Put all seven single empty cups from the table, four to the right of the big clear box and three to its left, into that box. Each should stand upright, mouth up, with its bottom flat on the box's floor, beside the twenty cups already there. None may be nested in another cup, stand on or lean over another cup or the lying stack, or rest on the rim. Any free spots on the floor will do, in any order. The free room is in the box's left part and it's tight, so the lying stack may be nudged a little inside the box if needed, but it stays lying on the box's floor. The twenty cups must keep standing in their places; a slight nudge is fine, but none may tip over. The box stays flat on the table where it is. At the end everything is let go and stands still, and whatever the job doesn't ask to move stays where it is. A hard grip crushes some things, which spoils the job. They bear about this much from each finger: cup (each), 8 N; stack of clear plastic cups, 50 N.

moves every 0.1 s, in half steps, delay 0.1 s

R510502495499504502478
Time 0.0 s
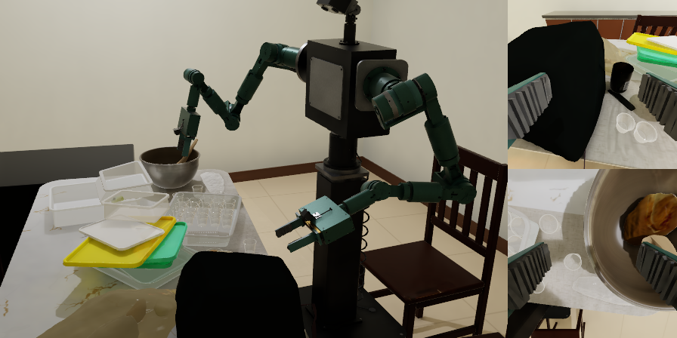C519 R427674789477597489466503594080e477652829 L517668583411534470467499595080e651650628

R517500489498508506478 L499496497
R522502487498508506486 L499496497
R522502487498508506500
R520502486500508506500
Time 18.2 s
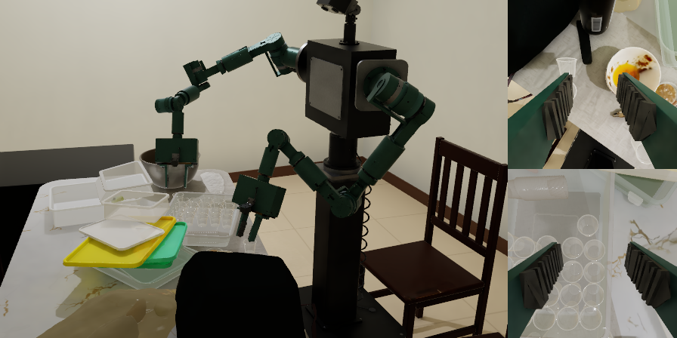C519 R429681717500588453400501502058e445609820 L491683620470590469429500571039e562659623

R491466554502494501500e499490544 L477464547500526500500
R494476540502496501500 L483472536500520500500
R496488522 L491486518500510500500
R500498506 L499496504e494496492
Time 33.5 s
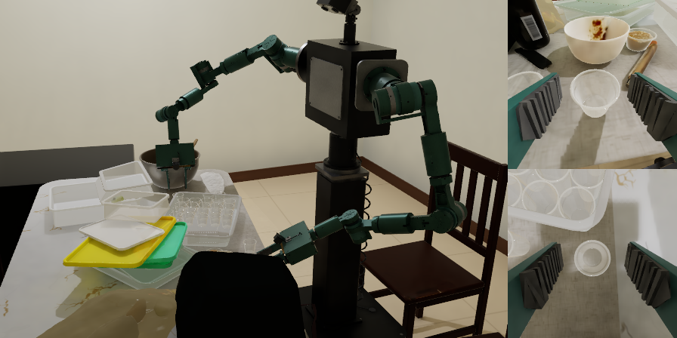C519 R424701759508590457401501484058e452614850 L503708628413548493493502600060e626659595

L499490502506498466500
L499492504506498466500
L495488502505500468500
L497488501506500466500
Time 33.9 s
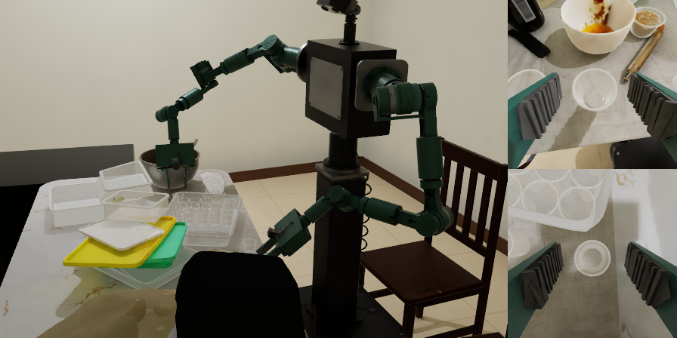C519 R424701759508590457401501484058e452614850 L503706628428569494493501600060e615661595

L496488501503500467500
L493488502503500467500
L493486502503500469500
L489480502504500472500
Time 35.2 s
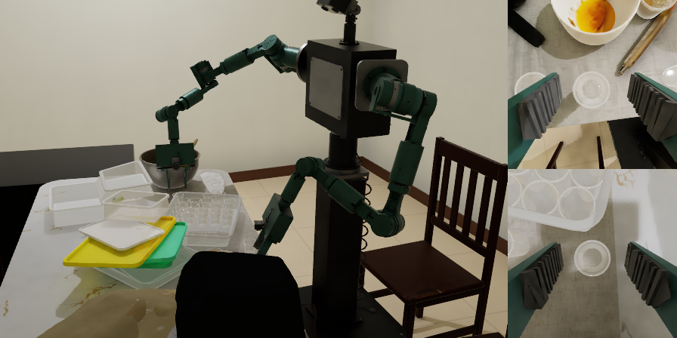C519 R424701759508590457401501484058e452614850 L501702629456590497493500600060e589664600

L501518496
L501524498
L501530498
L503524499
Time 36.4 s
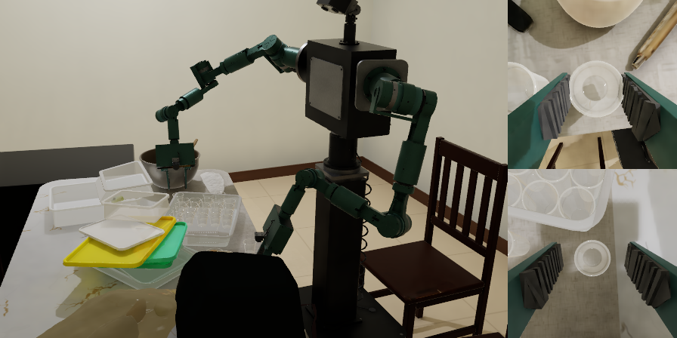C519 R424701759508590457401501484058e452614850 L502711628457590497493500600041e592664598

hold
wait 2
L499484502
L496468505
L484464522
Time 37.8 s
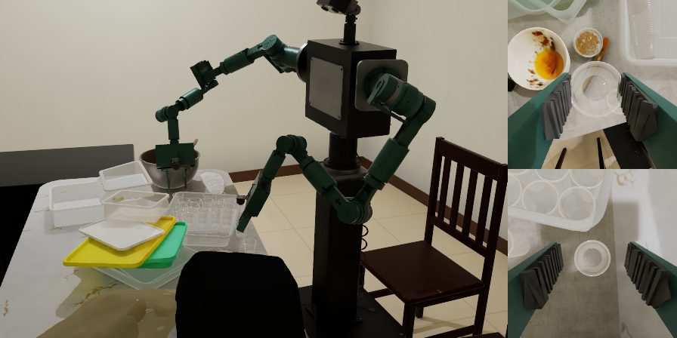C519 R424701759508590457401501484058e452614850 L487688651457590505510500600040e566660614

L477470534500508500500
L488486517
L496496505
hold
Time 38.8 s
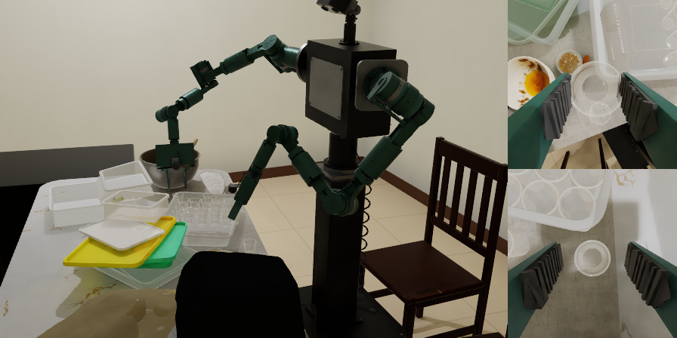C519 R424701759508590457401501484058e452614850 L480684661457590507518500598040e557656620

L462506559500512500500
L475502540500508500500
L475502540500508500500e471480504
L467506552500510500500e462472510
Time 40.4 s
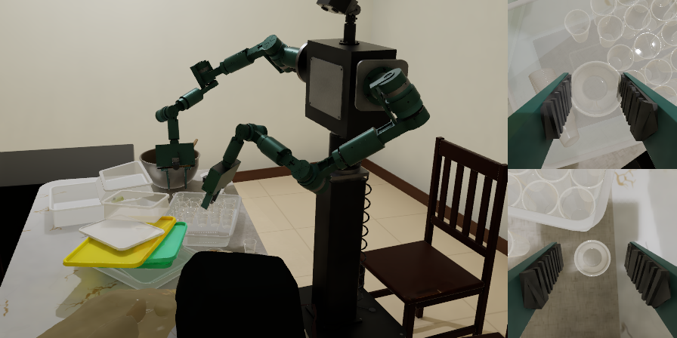C519 R424701759508590457401501484058e452614850 L458691695460590517541501591040e535638634

L499512504
L499516502
L499514502e490492486
L499510502e487490483
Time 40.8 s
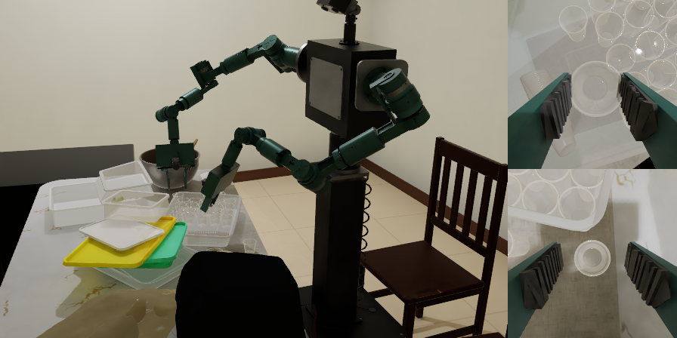C519 R424701759508590457401501484058e452614850 L458694697461590517541500591040e535638634

L498508499
L498508499
L500510500
L500510500
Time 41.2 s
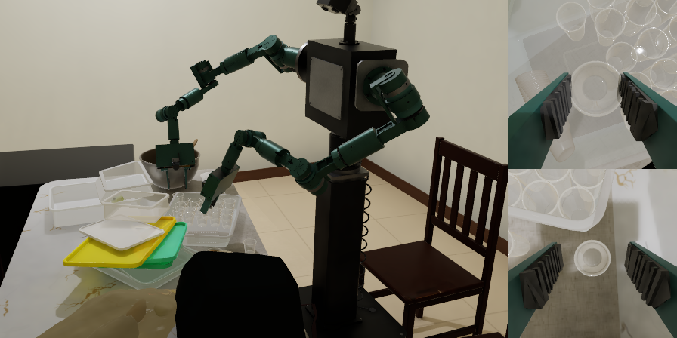C519 R424701759508590457401501484058e452614850 L457696697460590517541501591040e534637633

L500506500e491492488
Le489490488
hold
hold
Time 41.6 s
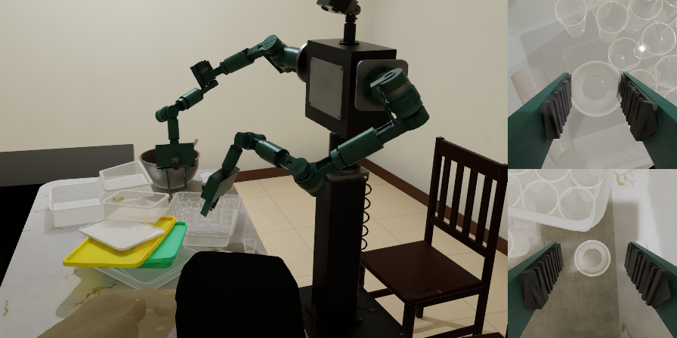C519 R424701759508590457401501484058e452614850 L457698696461590517541501591040e533636631

hold
R500504500501498503500 L499506497
R502508501 L498512495
R503514499 L498518495
R503518499 L499522496
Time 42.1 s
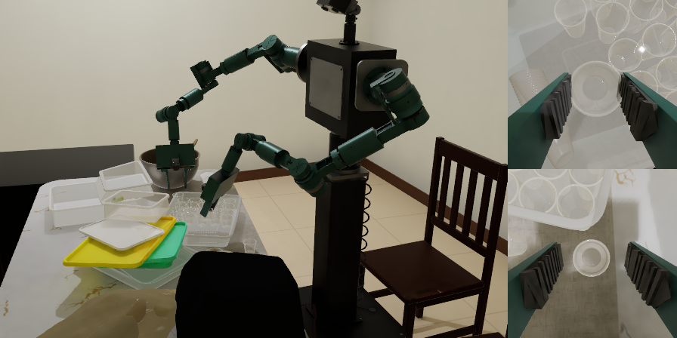C519 R424702759507590457401500483058e452614850 L457699696460590517541500591040e534636631

R502520501 L501526498e499500491
R500522500 L500526500e498498493
R500522500 L501528498
R502514501 L500518500
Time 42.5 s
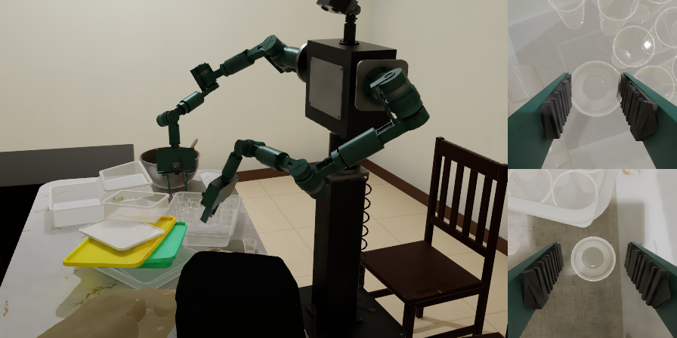C519 R425707759508590457401500483058e453617849 L457704696460590517541501591040e534637631

R500510500 L504514506
R501512498 L505516510
R501510498 L506514508
R500506500 L504508506e494494494
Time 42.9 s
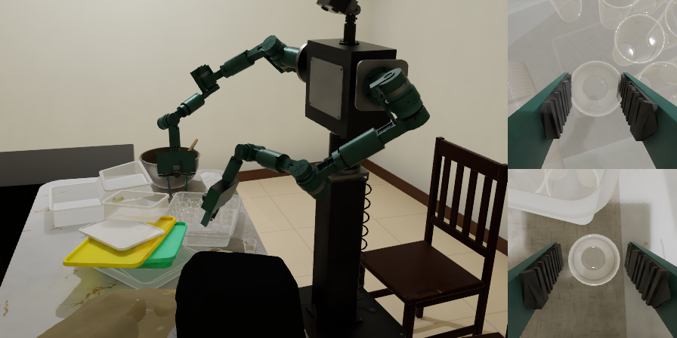C519 R425709759508590457401500483058e453618848 L458708697460590517541501591040e535637632

R500504500500500500487 L501504503e491492490
R500504500502500501487 L500502500
R500502500500500500488 L500502500502500501508
R500500500500500500493 L500502500502500501508
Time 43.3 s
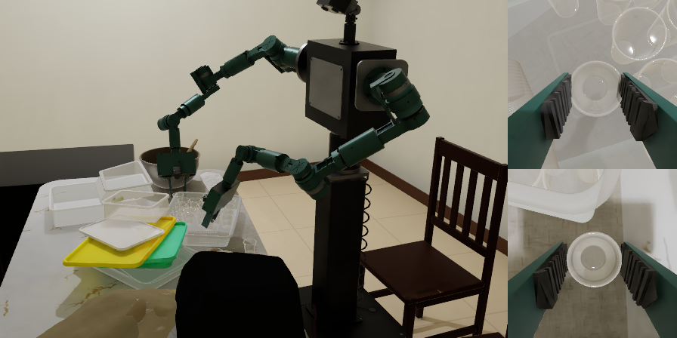C519 R425710759507590458401500483045e453619848 L458709697460590517541501591042e534637632

hold
hold
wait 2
R490488503 L499486497
R480474508 L497474497
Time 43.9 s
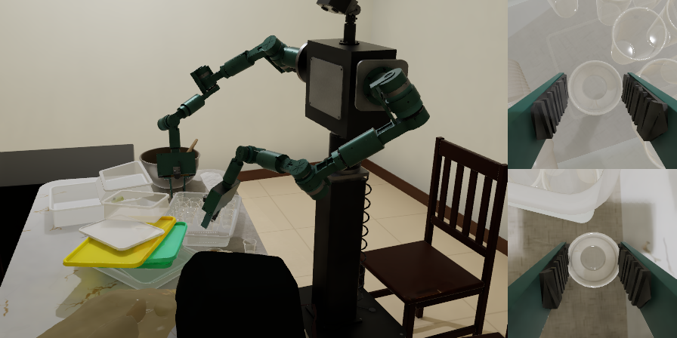C519 R425710760508590458401500483041e453618848 L458709697460590518541500591048e534637631

R485454505 L501454490
R493438502 L509438482
R499436497 L522438457
R500440494e497482509 L533442431501504503500
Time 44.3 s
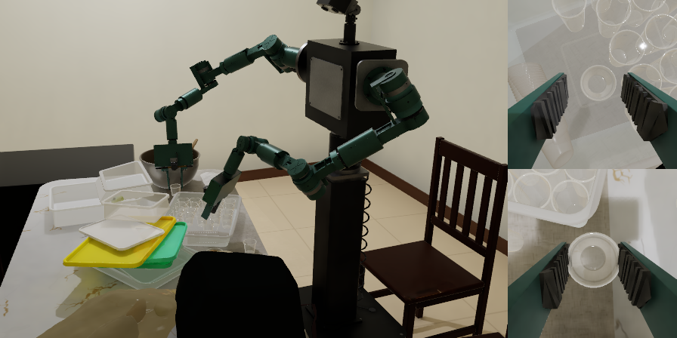C519 R422700760508590458401500483041e452614849 L460698694460590518541500591048e532635625

R510440465500506500500e494492494 L538442422501506504514
R521442442500512500500 L540442417501506504514
R525444430500514500500 L536446422503506503506
R522444427499516502500 L535450425501506503500
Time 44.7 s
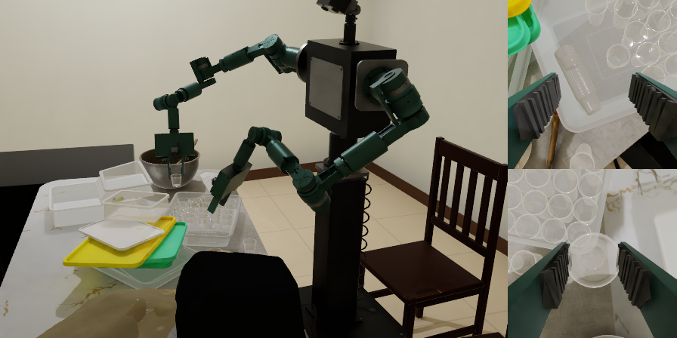C519 R425687752505590457400501490041e450610847 L468685678458588521545500589062e535637606

R518458443499512502500 L527462442
R515470459500508500500 L519472458501502503500
R507484479 L509484480
R502496494 L502498494
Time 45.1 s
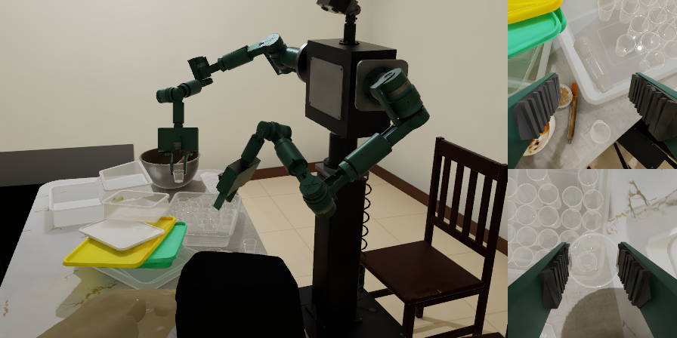C519 R429679741501590457400501499041e447609841 L473677667458588523547500588062e538636595

hold
hold
R501500490497502501500 L504500489
R505500480497504501500 L510502478
R505500485 L508502484
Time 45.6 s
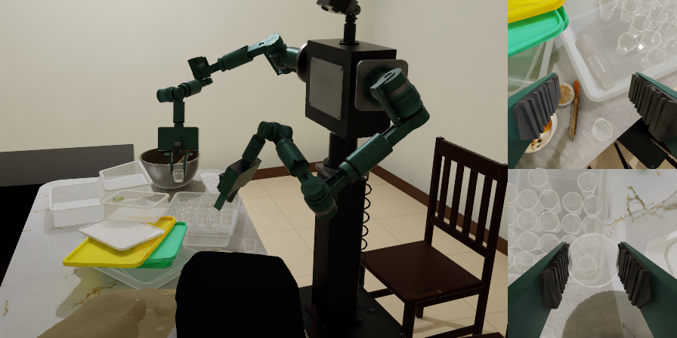C519 R429679739500590456400500500041e447609839 L474677666458588523547500588062e539637593

R505502485500504500500 L508504484500502500500
R507506479 L510506478
R508506477500504500500 L512508477499502502500
R508506477 L512508477
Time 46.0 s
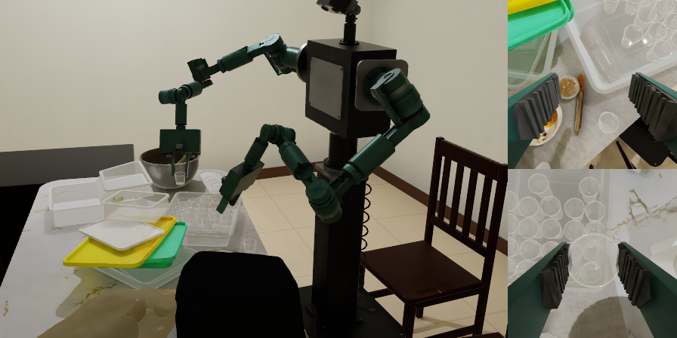C519 R431680735499590456400500503041e447611836 L476679661458588523548500588062e542637589

R508506477500504500500 L513508475502502501500
R508506477500506500500 L513506475
R509504476 L511508474
R509506476500504500500 L511508476499502502500
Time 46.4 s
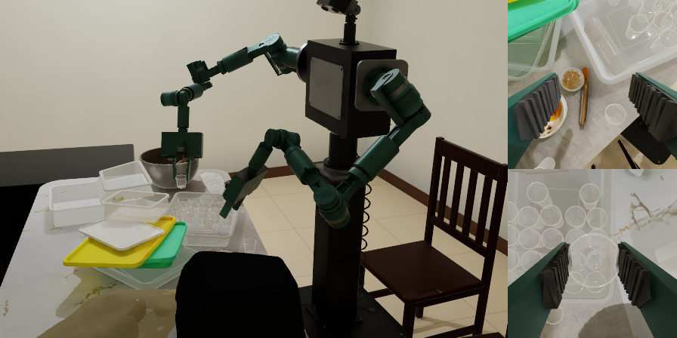C519 R432681731497590457400500506041e447612832 L479680656457587524549500587062e546638583

R507504487 L507504486
R507504487 L507504486
R507506479500504500500 L511506481
R509506476 L513508475502502501500
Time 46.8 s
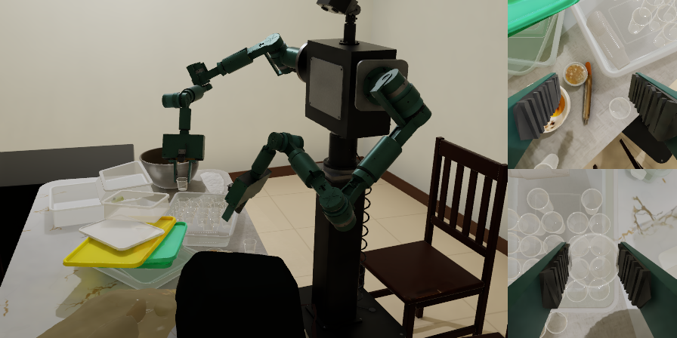C519 R434682727496590457400500508041e447613829 L481681652457587525550500587062e550639580

R508504477500504500500 L513508475
R508504477500506500500 L511508474e529510485
R508506477e507518479 L512506477499502502500e528512487
R508506477500504500500e508520477 L514508478
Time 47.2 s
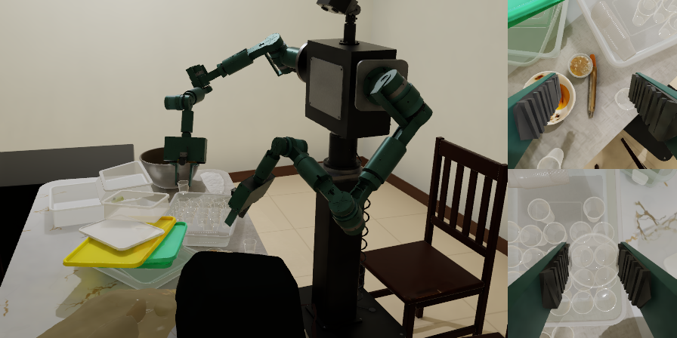C519 R435683722495590457401500512041e448615824 L483683647457586526551500586062e555640575

R509506476498506499500 L513508475500502500500
R507504487 L507504486
R505504487500502500500 L507504486
R507506479500504500500 L511506481502502501500
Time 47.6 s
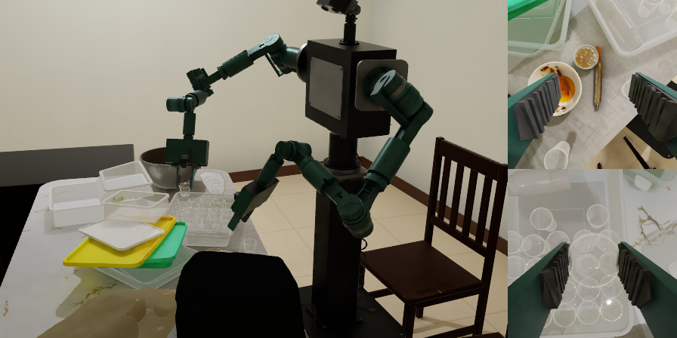C519 R437684718493590457401500515041e449618820 L485684643457586526552500585062e560640571

R509504476500504500500 L512508477
R508506477500504500500 L513508475499502502500
R508506477500504500500 L513506475e533506486
R508506477500504500500 L511506474e532506488
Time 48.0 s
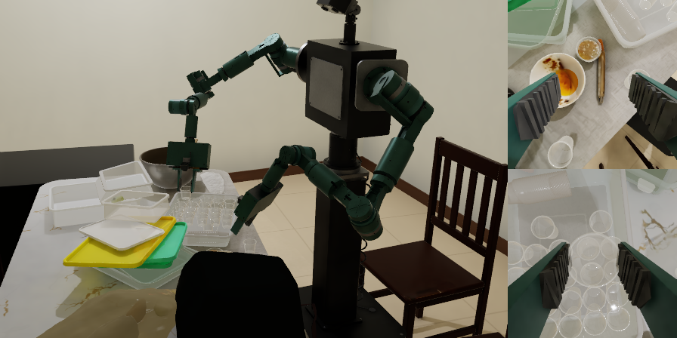C519 R438686713492590457402500518041e450619815 L488685638456586527554500584062e565640567

R511506476500504500500 L512508477502502501500
R510506478500504500500 L513508475
R505502487 L507506486
R505502487500504500500 L507504487
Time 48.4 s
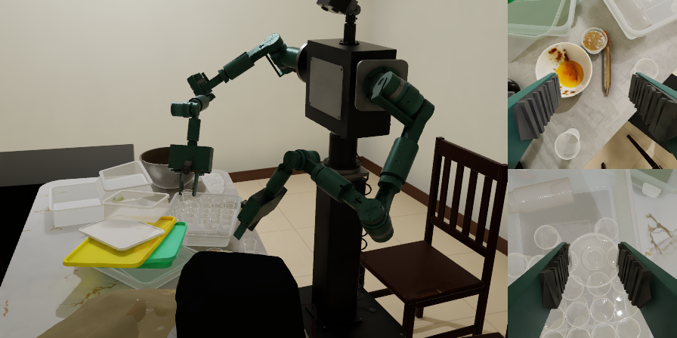C519 R440687709491590457402500521041e451620811 L490687633456585528554500584062e571640564

R507506479 L512506479499502502500
R508506477500504500500 L513508475
R508506477 L513506475502502501500
R509506476500504500500 L513506475e534502489
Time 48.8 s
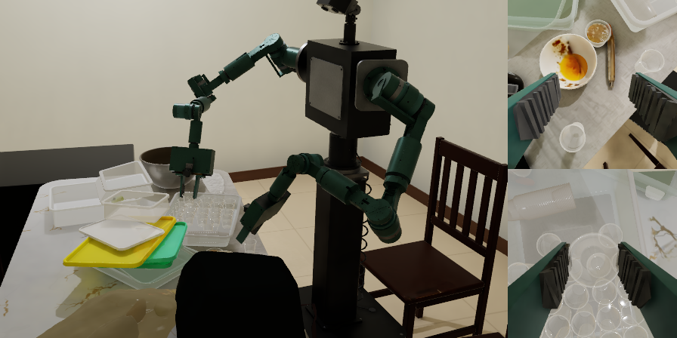C519 R441688705490590458403500524041e452621807 L493688629456585529555500583062e576639561

R510506478 L513508475e532504492
R510504478500504500500 L514510478500502500500
R508506477500506500500e515514476 L512508477
R505504487e512512485 L507504486
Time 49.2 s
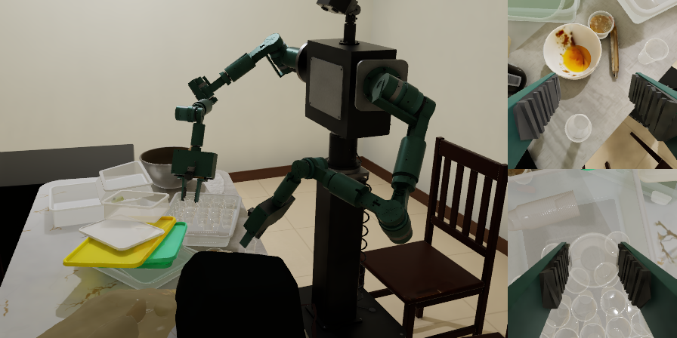C519 R443689700488590458404500527041e454622802 L495689624456584530557500582062e582638558

R505502485 L507504486
R507506479500504500500 L512506479501502503500
R508506477 L512508477
R508506477500504500500 L513510475
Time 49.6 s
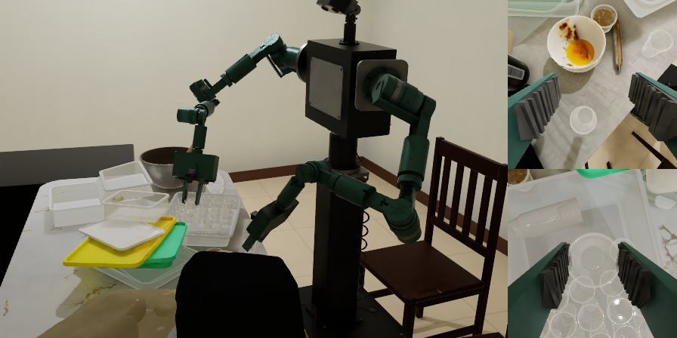C519 R444690696487590458404500529041e456624797 L497690620455584531557500582062e587636555

R508506477 L512508477
R510504478500504500500 L512508477500502500500
R509504482 L511508481e525498496
R506504483 L510510484e523504500
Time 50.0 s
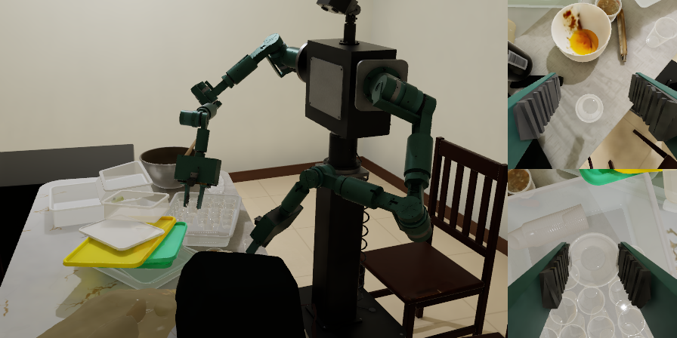C519 R446692692486590459405500532041e459625793 L500692615455584532558500581062e591633552

R505506485 L508512488
R505506485500502500500 L507512487
R505504487 L506510489
R504504489 L505508491
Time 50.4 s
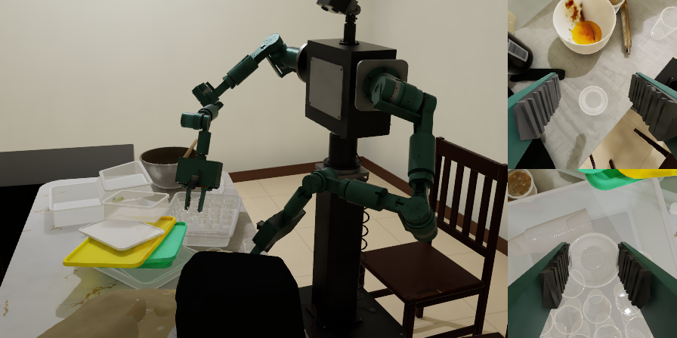C519 R447693689485590459406500533041e460625789 L501694613455584532558500581062e595633552

R503506491 L504510495
R503506492 L503512497
R502506494 L501510498
R502506494 L501508498
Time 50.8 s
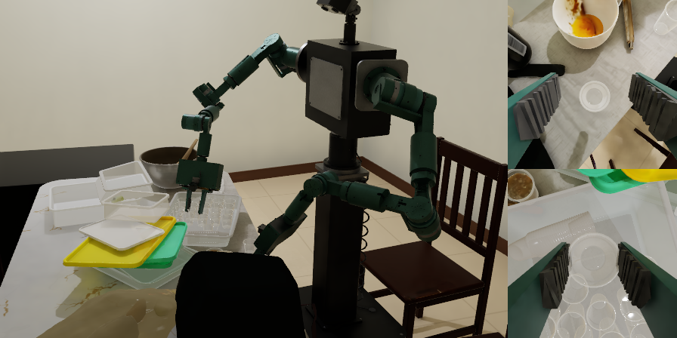C519 R448694687485590459406500534041e461625788 L502696611455584532558500582062e596633552

R502504494 L501508498502502501500
R502504494 L501508498
R502504494 L503508499
R501504496 L503506499e506508506
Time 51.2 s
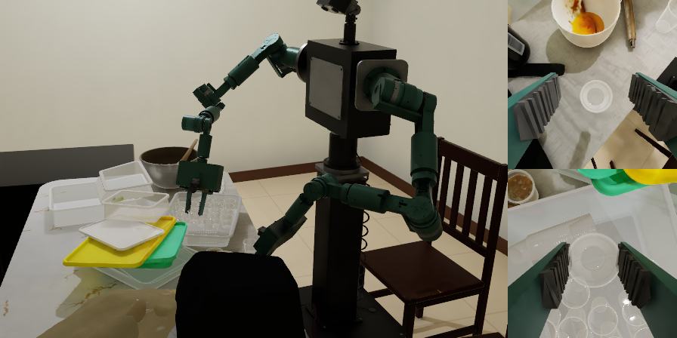C519 R448695686485590459406500534041e462625786 L502698611455583533558499581062e597633552

R501504498 L500506500
R500504500 L499506502
R500504500 L500504500
R500504500 L500504500
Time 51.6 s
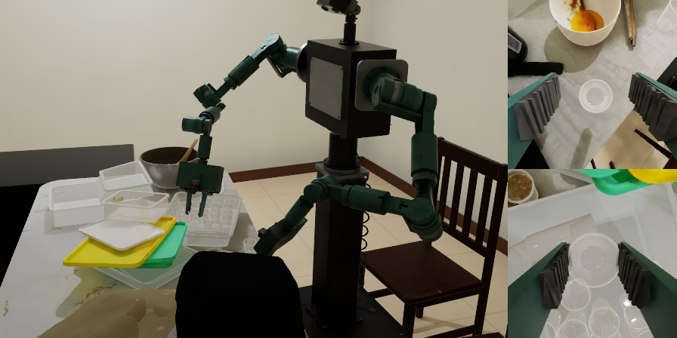C519 R448695685485590459406500534041e462625786 L502699611455583533558499581062e598634553

R500504500 L500504500
R502504501 L500504500
R500504500 L500506500
R501504498 L500506500
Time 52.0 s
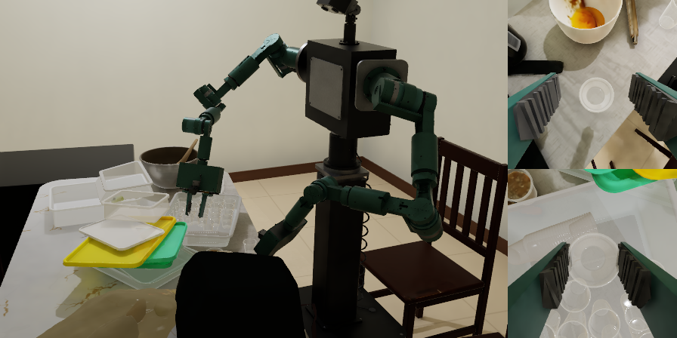C519 R448696685485590459406500534041e463626786 L502700611455583533558499581062e598635553

R501504498 L500504500
R500506500 L500504500
R500506500 L502506501
L502504501
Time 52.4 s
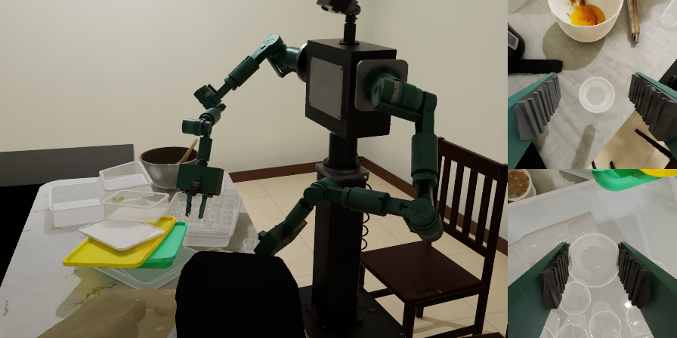C519 R448697685485590459406500534041e463626786 L502701611455583533558499581062e598635553

hold
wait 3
R499508502 L499506502
R499514504 L501510503
R499518504 L501514503499500502500
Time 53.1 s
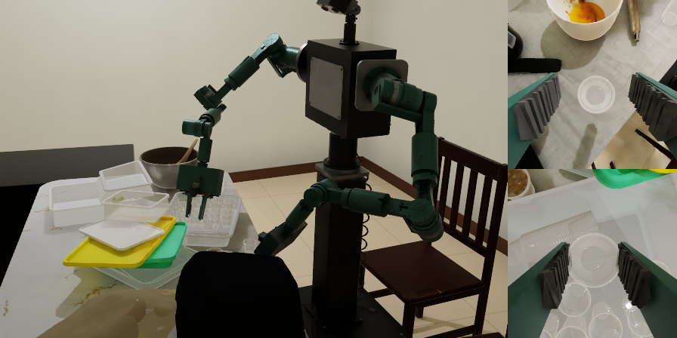C519 R448698685485590459406500533041e463627786 L502702611455583533558499581062e598635554

R499522502 L501518503
R502526501 L502520501
R502528501 L500520500
R500528500 L500520500
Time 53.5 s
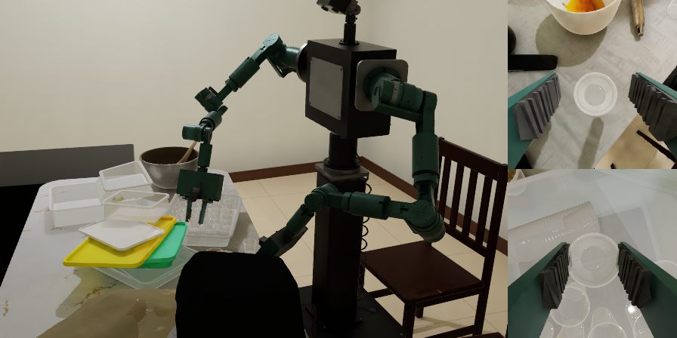C519 R448703686485590459406500534041e465628786 L503706611455583532558500581062e599637555

R500516500 L500512500
R503514499 L500510500
R503518499 L500512500
R503514499 L500510500
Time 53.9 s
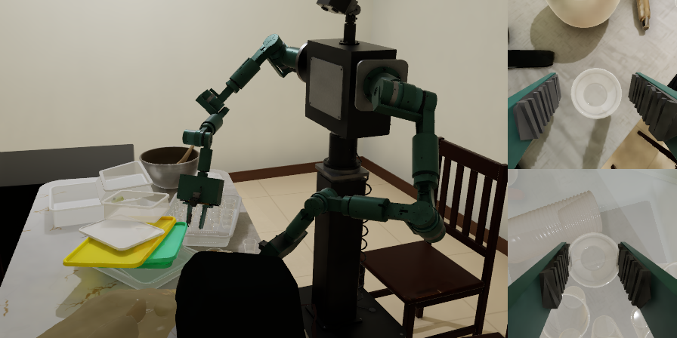C519 R448708685485590459406500534041e466630786 L503709611455583532558500581062e599638556

R503508499 L500508500
R500504500 L499504502500500500482
R500504500 L500502500500500500482
R500502500500500500507 L500502500500500500484
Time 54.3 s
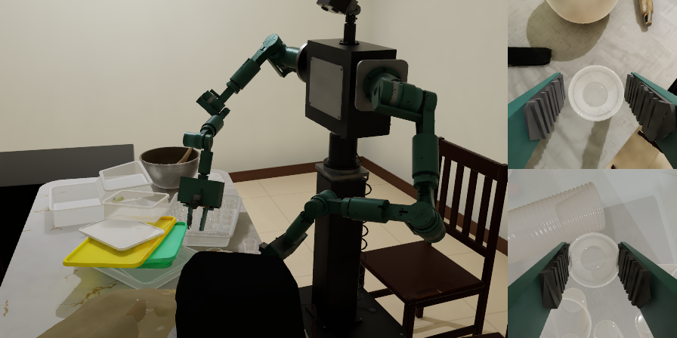C519 R448709685485590459406500534041e467631785 L503710611455583533558500581050e599638556

R500500500500500500507 L500500500500500500492
hold
hold
hold
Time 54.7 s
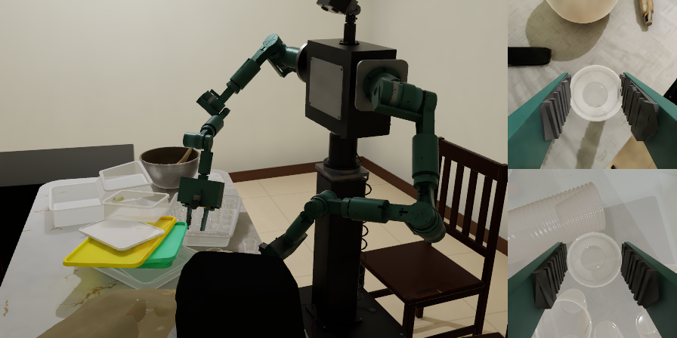C519 R448710685485590459406500533048e467630785 L503710611455583533558500581041e599638556

hold
R500482500 L500482500
R500464500 L500466500
R502454507 L491454514
R503448516500502500500 L484448528500502500500
R509448541498514499500e483506541 L472446548500512500500
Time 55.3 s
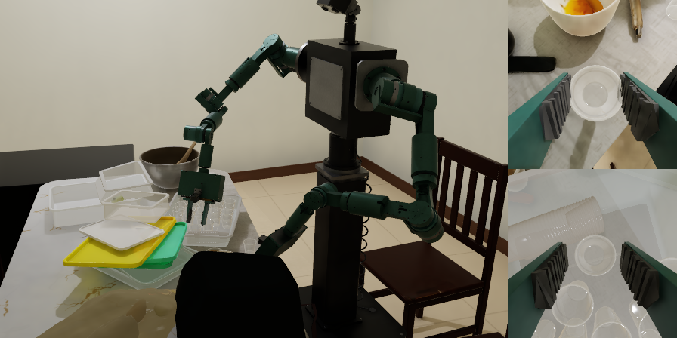C519 R449702686485590459406500534048e464629788 L502703613455583532559500581041e596637555

R514450562497524501500e484516556 L465448562500520500500
R514452569497530503507 L462448565499522502500
R514456569497534503507 L465450562499522502500
R515456565497532503500 L466450560500522500500
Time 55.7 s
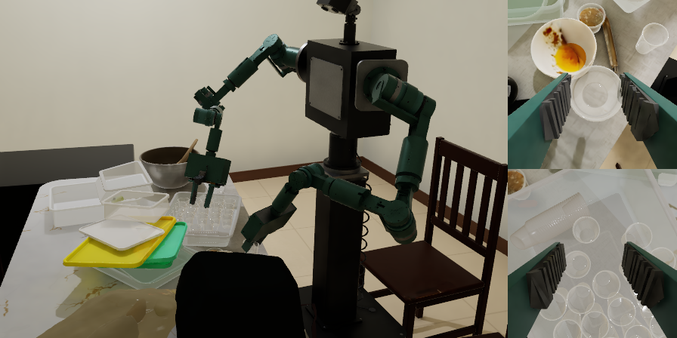C519 R452690699477589460414501552054e461630797 L495692626460583538569500572041e583638558

R515456565497530503500 L466452560500520500500e425502531
R510464555499526502500 L472460548500516500500e443504529
R507474541499520502500 L480470538502514501500
R503486520499510502500 L489484519502506501500
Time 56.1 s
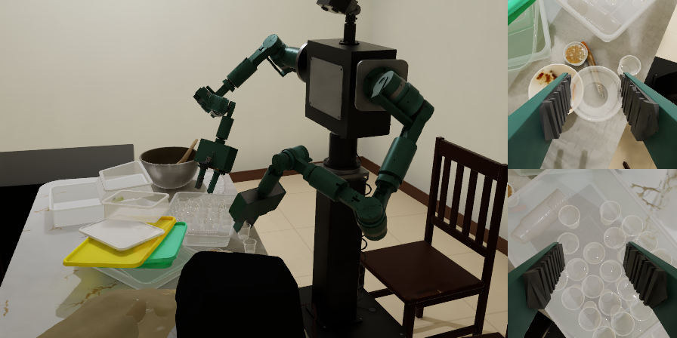C519 R455682711467588465427500569055e460631802 L489683638466583544579500561041e569638563

R502496505 L498496506
Re506508500
Re506508500
hold
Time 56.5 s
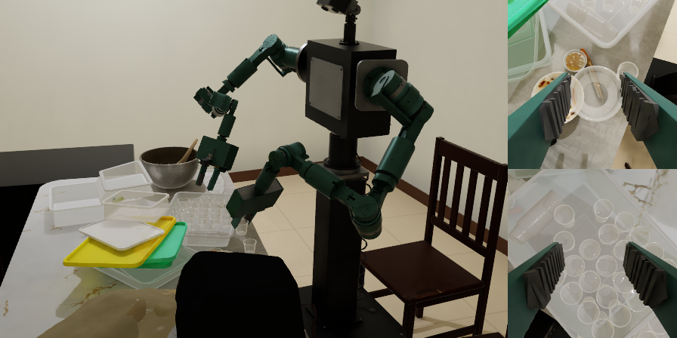C519 R455681713465588466430500571055e460632803 L488682639466583545580500560041e566638564

hold
hold
R502502507498504499500 L495500509500504500500
R505504517498508499500 L489500519500508500500
R505506523500510500500 L485500524500508500500
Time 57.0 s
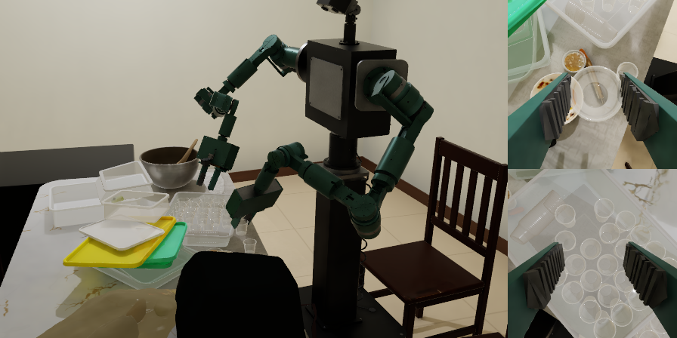C519 R455681714465587466431501572055e461633803 L487682640467583545581500559041e565638565

R505506523499510502500 L487500525500508500500
R506508524499510502500 L487502525500508500500
R506508525500510500500 L487502525500508500500
R506508525500510500500 L487502525500508500500
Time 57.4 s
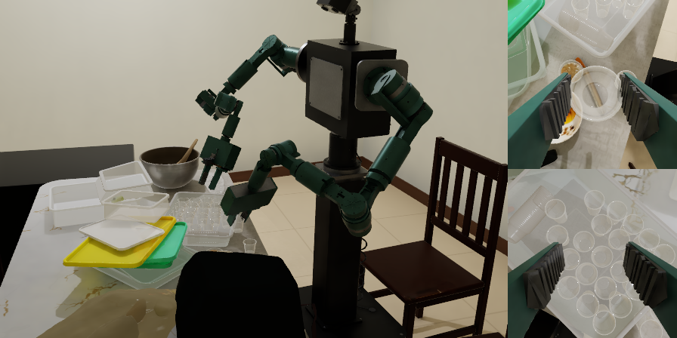C519 R456682719462587468437500577055e462635805 L484682646470583547584500554041e560638569

R506508524499512502500 L487502525499508502500
R506508524499512502500 L487502525499508502500
R504506514 L492500516
R503506516500506500500 L492500516500504500500
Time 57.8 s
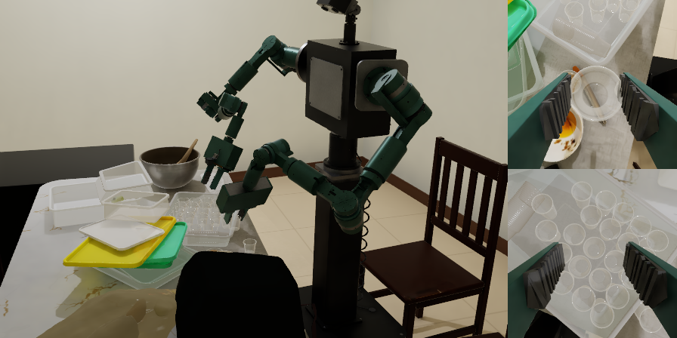C519 R457684724459586471443500582055e463637807 L482683650473583548587500549041e555638572

R505506523499510502500 L488502521500506500500
R506508524499510502500 L487502525500508500500
R506508524500510500500 L487502525500508500500
R506508525500510500500 L487502525500508500500
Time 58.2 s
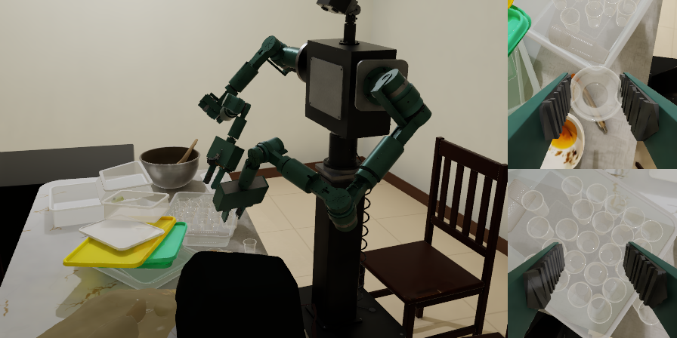C519 R459685728456586474449500586055e465639809 L480684655475583549589500545041e552637575

R506508525499510502500 L487502525500508500500
R505508523499510502500e499500508 L487502525500506500500
R504506514500506500500e492494504 L492502516
R503504516500506500500 L492500516502506501500
